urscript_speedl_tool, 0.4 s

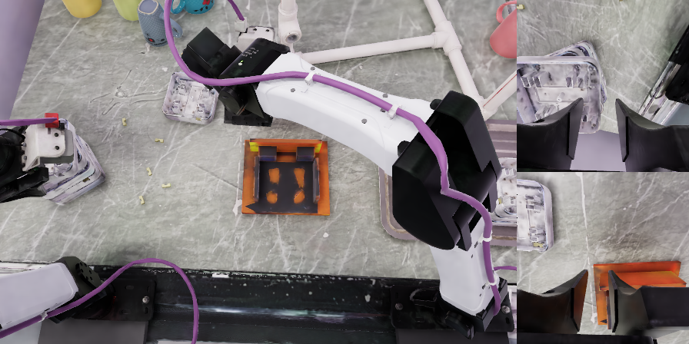R -29 621 337, 4 86 51, 100 0 -8, 30. L -378 581 200, 36 93 10, 25 1 -97, 46. Camera 706, -2 94 34, 100 2 0

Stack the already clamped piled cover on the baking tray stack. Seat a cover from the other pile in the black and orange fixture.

speedl(in_tool([0.038, -0.156, 0.102, -0.01, 0.29, 0.14]), a=5) # right
rq_move(165) # right
speedl(in_tool([0.000, 0.000, 0.000, 0.00, 0.00, 0.00]), a=5) # left
rq_move(117) # left
